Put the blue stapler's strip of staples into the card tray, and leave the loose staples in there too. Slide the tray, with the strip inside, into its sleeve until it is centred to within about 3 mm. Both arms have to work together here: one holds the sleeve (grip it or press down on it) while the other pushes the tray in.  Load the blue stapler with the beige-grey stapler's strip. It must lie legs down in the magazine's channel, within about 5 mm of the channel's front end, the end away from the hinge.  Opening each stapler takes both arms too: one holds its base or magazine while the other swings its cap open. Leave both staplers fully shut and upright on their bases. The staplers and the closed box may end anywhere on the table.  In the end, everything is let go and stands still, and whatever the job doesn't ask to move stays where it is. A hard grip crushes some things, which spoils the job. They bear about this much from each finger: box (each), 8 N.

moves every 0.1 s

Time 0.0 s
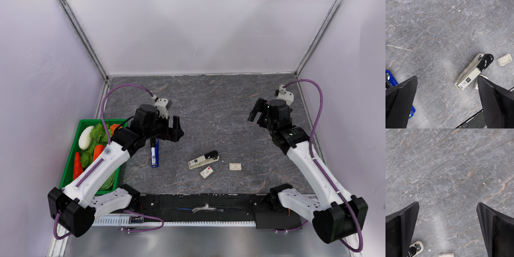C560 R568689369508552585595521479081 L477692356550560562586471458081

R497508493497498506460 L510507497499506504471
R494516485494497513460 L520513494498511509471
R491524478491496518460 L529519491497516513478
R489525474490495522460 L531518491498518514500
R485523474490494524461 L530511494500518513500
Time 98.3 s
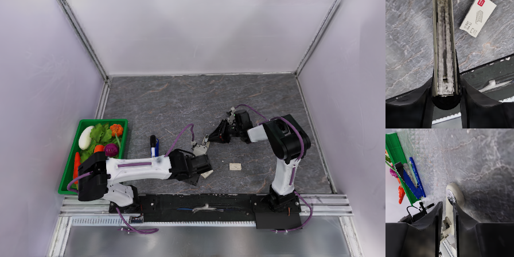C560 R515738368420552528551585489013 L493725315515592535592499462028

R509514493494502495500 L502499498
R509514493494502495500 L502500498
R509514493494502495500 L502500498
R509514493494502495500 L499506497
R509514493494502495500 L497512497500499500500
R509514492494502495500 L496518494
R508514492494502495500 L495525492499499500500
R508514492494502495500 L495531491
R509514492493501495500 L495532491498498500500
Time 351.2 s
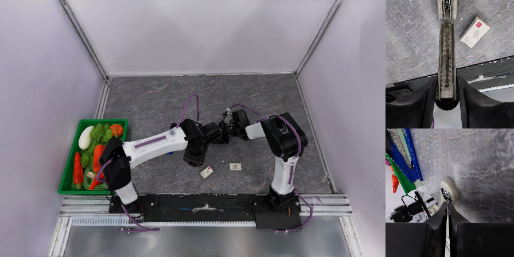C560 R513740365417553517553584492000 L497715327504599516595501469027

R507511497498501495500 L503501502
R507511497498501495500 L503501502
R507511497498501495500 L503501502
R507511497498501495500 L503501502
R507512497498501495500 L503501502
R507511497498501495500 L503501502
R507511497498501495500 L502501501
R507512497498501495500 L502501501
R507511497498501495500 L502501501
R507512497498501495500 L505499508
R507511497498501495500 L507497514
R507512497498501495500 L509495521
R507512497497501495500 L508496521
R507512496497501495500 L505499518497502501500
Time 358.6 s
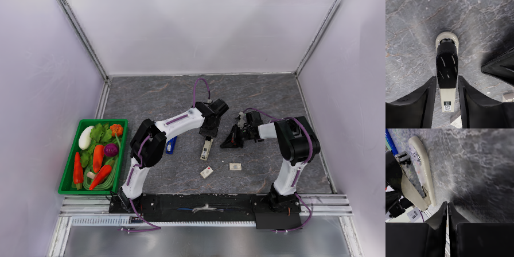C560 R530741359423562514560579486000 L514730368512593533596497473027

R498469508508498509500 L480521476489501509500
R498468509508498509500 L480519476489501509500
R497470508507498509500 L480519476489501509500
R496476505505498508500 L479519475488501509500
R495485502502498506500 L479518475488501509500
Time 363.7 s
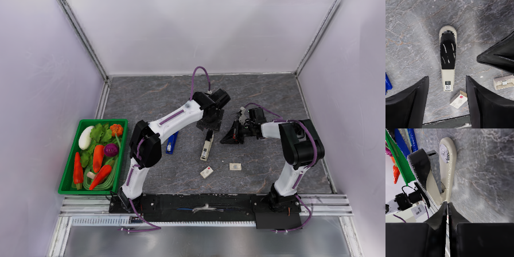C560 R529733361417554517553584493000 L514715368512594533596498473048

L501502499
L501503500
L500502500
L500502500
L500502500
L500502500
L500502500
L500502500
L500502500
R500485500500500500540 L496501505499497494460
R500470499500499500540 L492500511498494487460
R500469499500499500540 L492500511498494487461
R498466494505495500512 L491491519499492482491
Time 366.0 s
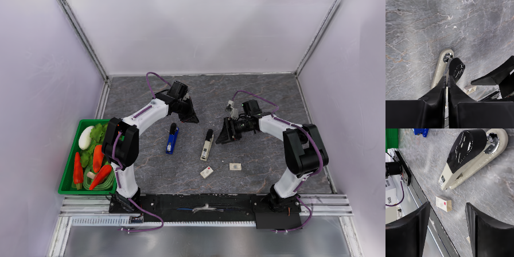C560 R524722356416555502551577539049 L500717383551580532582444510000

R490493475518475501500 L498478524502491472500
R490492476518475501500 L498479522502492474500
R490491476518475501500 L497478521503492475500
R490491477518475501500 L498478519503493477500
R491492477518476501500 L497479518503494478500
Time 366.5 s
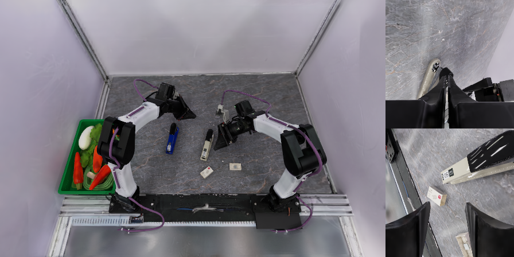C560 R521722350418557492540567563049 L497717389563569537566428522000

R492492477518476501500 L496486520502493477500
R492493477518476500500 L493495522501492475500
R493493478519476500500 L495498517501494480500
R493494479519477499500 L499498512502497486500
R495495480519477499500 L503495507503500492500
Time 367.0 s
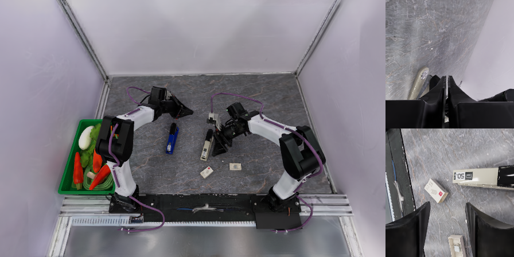C560 R516722344422559480517550585049 L494717395572555543546416530000

R495495480519477498500 L505494503504502494500
R495495481519477498500 L503497502503502496500
R495496480519477498500 L502499501503502497500
R496496480519478498500
R496496481519478498500 L500503500
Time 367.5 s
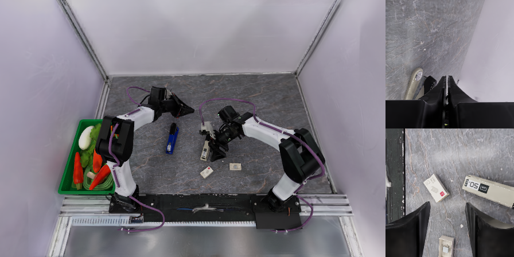C560 R513722338429565474493531595049 L495715395574550544543414526000

R497496482518478498500 L499503500
R497496483518479498500 L499503500
R498497484517480498500 L498501501
R498497484516480498500 L498501501
R499497485515481498500
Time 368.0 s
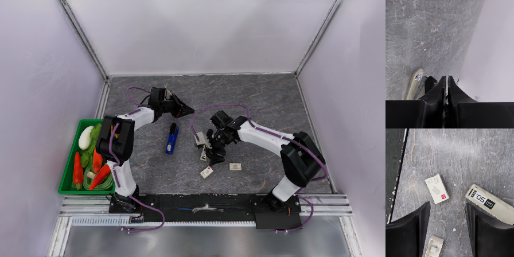C560 R510722333437571471470512595049 L495715395575550544543413526000

R499498485514482498500
R500498486513484498500
R500497487513485498500
R500499487512485498500
R501501487512485497500
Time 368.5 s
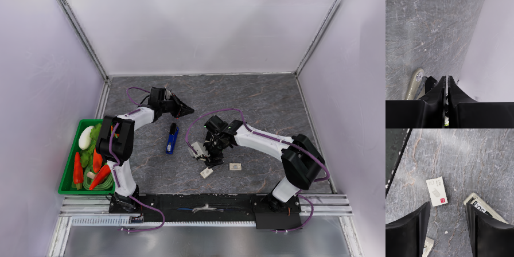C560 R507722330443576470453499588049 L495715395575550544543413526000

R501503486511485497500
R501504486511485497500
R503508488508488496500
R506512490505491496500
R508515492502494496500
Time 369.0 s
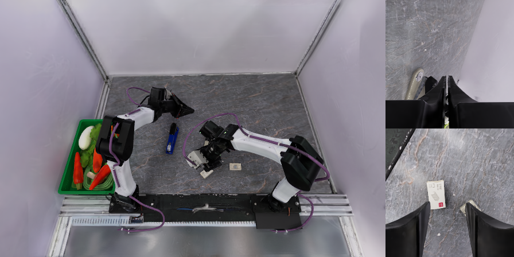C560 R505724327448580471441490580049 L495715395575550544543413526000

R508517492501496495500
R508520490499497495500
R509522489499497494500
R509523489498497494500
R509522489498497494500
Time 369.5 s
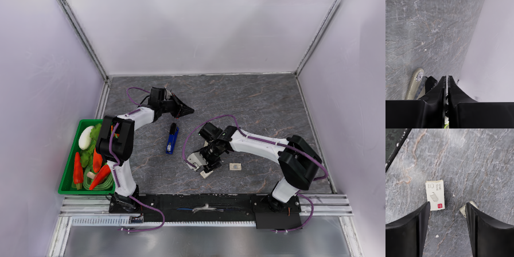C560 R505726327449581472440490579049 L495715395575550544543413526000

R509520490498497495500
R510517490498497495500
R510514490498497495500
R509512490498498495500
R509512490498498495500
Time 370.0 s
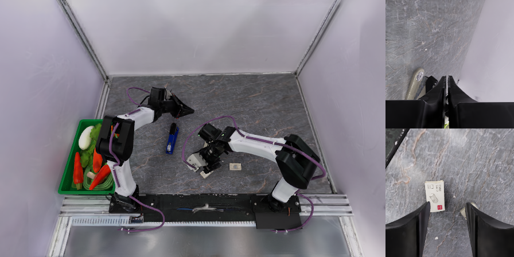C560 R505728327450582472439490578049 L495715395575550544543414527000

R509512490498498496500
R509511490498498496500
R507508493498499497500
R503503497
R502500499
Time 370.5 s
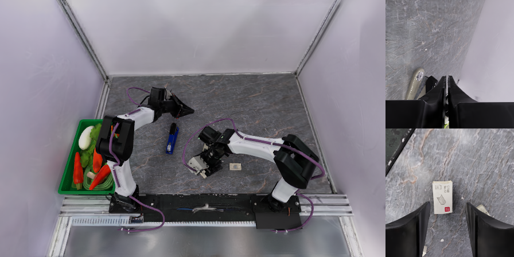C560 R507731325453583470437493577049 L495715395575550544543414527000

R502500499
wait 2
R501506499
R500511500500499500500
R499511500
R497508502
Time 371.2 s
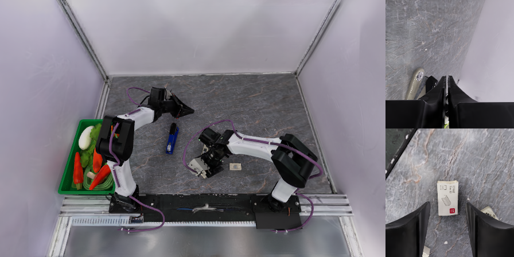C560 R509734324456584468436496577049 L495715395575550544543414527000

R495502503502499502500
R495502503501500502500
R497506502500500500500
R498508501
R499510501499500499500
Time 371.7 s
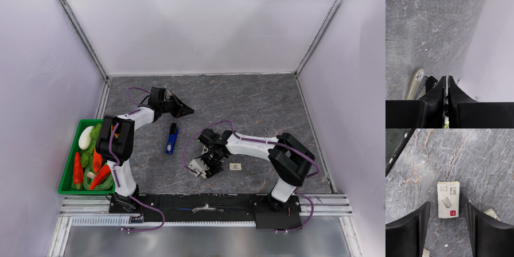C560 R509736323457584467436498577049 L495715395575550544543414527000

R498507501
R498507501500500500500
R498507501499500499500
R498507501
R497505502
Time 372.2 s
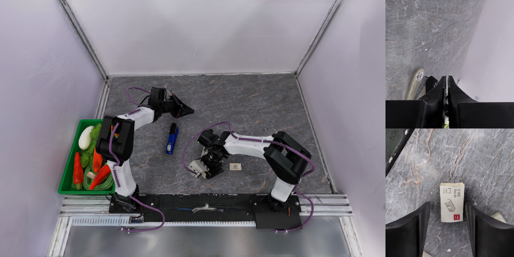C560 R510739323459584465436501577049 L495715395575550544543414527000

R496501502
R495498503501500502480
R495498503502500502480
R495498503502500502485
R496498503
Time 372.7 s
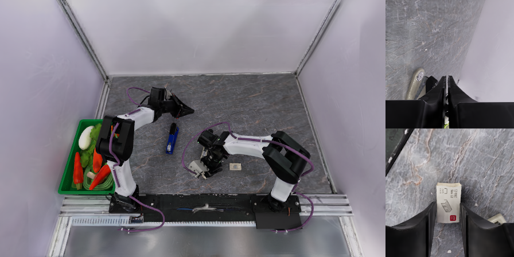C560 R510739323460584465436502577031 L495716395575550544543414527000

R496498503
R497498502
R498498501
hold
hold
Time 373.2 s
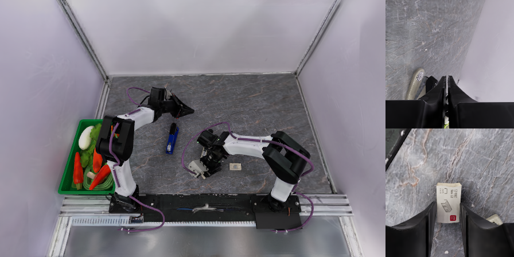C560 R509739323459584466436500577031 L495716395575550544543414527000

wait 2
R499488501501500502500
R498477501502500503500
R497462502503500504500
R496450502503500505500
R496445505503502505500
R499448506502504504500
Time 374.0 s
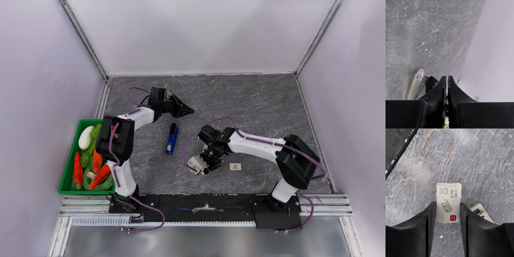C560 R507727325453583470436492576031 L495716395575550544543414527000

R505465513500510501500
R510478521498516500500
R512489530497522500500
R513493537497526500500
R511492540498527502500
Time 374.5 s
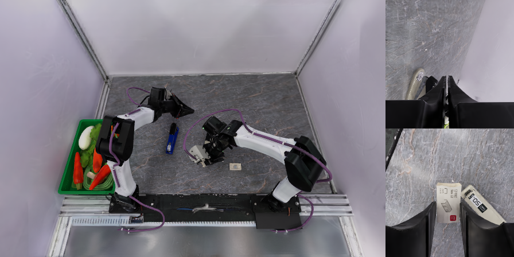C560 R510721332449583477451494587031 L495716395575550544543414527000

R508492541500528503500
R507492543500528504500
R507493543501528504500
R508494544500528504500
R508495544500529503500
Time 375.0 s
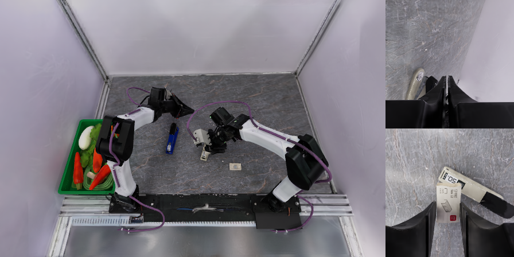C560 R513720345443582494481494598031 L495716395575550544543414527000

R508496544500529503500
R508497545500529503500
R508497546500529503500
R508498548500529503500
R508497550501529503500
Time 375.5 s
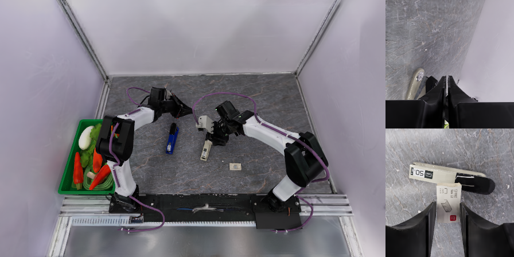C560 R517721356443582509509495599031 L495715395575550544543414527000

R507494552502529504500
R507493553502530504500
R507493553502530504500
R508493552502530504500
R509493552502530504500
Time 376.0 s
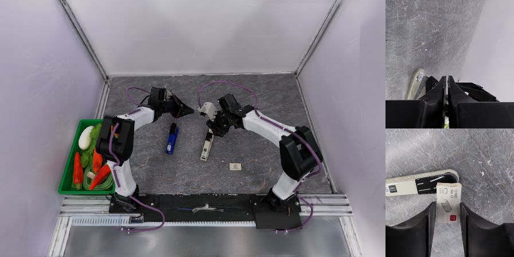C560 R520721371448581527542496591031 L495715395575550544543414527000

R510493552502530504500
R510492553503531504500
R511493553503531504500
R512493552503531504500
R513494551503530504500
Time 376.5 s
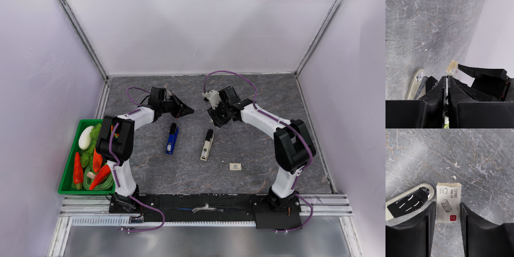C560 R523721384458581541568498573031 L495715395575550544543414527000

R513495550503529504500
R511505541502523503500
R509512532502518502500
R507514523502512501500
R505513519502509501500
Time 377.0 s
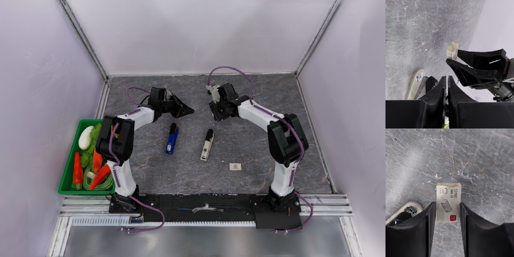C560 R525725392467582547581500558031 L495715395575550544543414527000

R505511516503507501500
R505511515503505501500
R506512513502505500500
R506515510501504500500
R507517508501504500500
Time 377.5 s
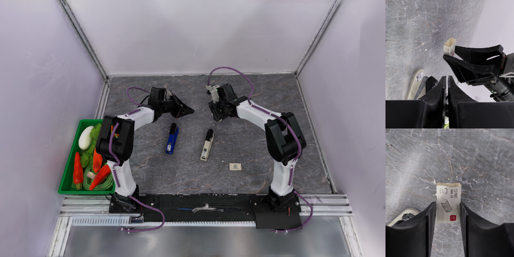C560 R525728394467581549582499557031 L495715395575550544543414527000

R508517508501504500500
R508515508501504500500
R507512509501504500500
R507509509501504500500
R507508508501504500500
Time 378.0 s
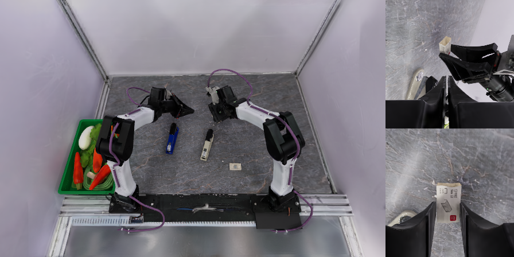C560 R525730394467581548582500557031 L495715395575550544543414527000

R508507508501504500500
R508507508501504500500
R508507507501504500500
R507507506501504499500
R505505504
R501501503
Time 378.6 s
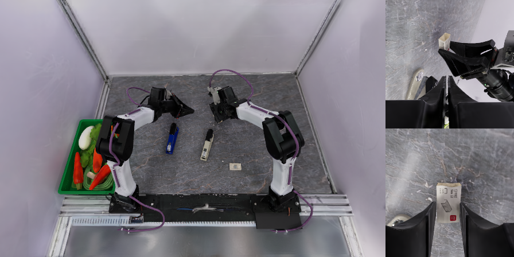C560 R527732395469581550584499554031 L495715395575550544543414527000

hold
hold
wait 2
R499504499499499500500
R500509498497499500500
R500513498497499499500
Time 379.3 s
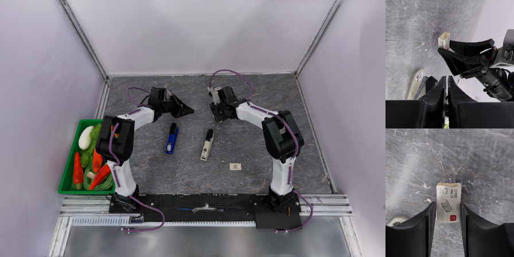C560 R527734396470581550585498553031 L495715395575550544543414527000

R499514497496499499500
R499511498497499499500
R499508498
R499506498498499500500
R499506498
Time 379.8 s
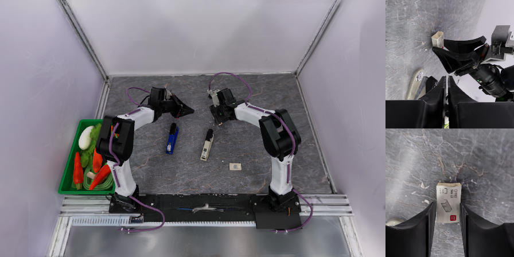C560 R527738395472583547585499553031 L495715395575550544543414527000

R499508498498499500500
R499507498
R499505498
R499502498
hold
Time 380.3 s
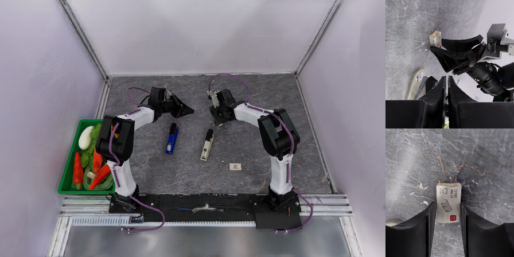C560 R527739395472584546585499553031 L495715395575550544543414527000

R499501498
hold
R499501499499499500514
R500501499499499500514
R500501499499499500511
hold
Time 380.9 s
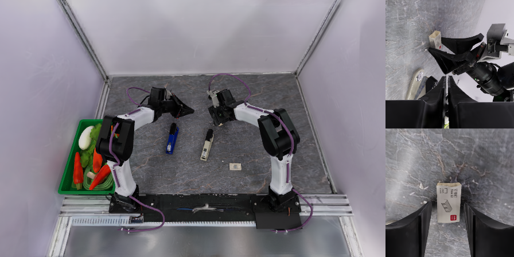C560 R527740395472584546585499553044 L495715395575550544543414527000

hold
hold
hold
hold
hold
R500493501501500500500
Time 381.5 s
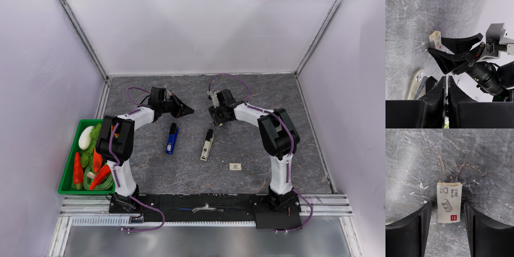C560 R527740394472584546585500553044 L495715395575550544543414527000

R499487503503500501500
R499481504505500501500
R499475506506501502500
R498465506508500503500
R498454506511500504500
R502454492511493504500
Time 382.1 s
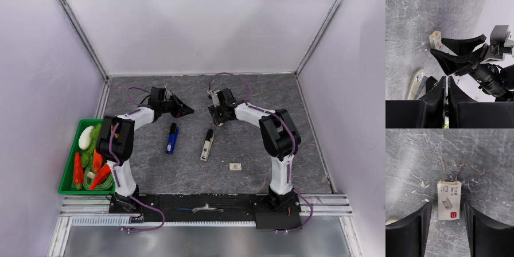C560 R527738394471584546584499554044 L495715395575550544543414527000

R506460476510487503500
R507473473507487501500
R506482470507484501500
R505485469507481501500
R506488469506482501500
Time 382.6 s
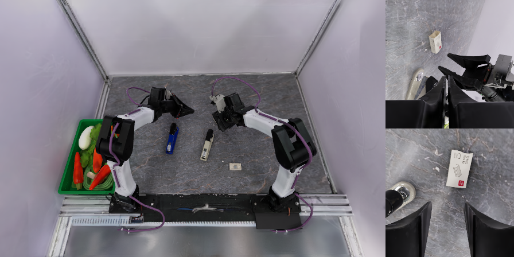C560 R531732382463582544574497567044 L495715395574550544543414527000

R506484468507480501500
R505481467508479501500
R504485469507481501500
R505487465506480501500
R506489462505479501500
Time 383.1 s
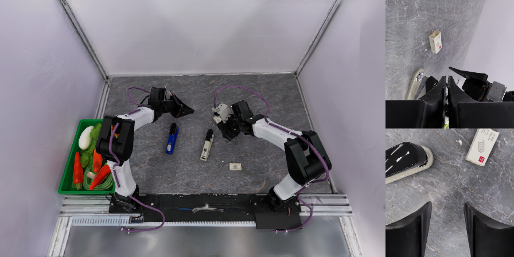C560 R535729370454580539558494581044 L495715395574550544543414527000

R507493463503481500500
R508492459503480499500
R508492458503479499500
R508495460503481500500
R509496457502480500500
